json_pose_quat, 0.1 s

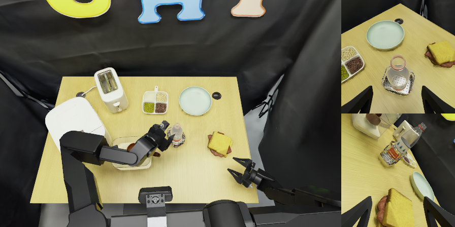R 236 -350 150, 58 79 -18, 65 -32 69, 65. L 381 -45 269, 57 -57 -59, -71 -71 -1, 60. Camera 63 -35 1149, 42 -3 -91, -6 -100 0
{"right": {"position": [0.236, -0.350, 0.150], "rotation": [0.049, -0.501, -0.581, -0.639], "gripper": 0.065}, "left": {"position": [0.381, -0.045, 0.269], "rotation": [0.169, 0.823, -0.344, 0.419], "gripper": 0.060}}

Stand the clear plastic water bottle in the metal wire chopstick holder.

{"right": {"gripper": 0.066}, "left": {"position": [0.377, -0.043, 0.277], "rotation": [0.171, 0.816, -0.349, 0.428], "gripper": 0.062}}
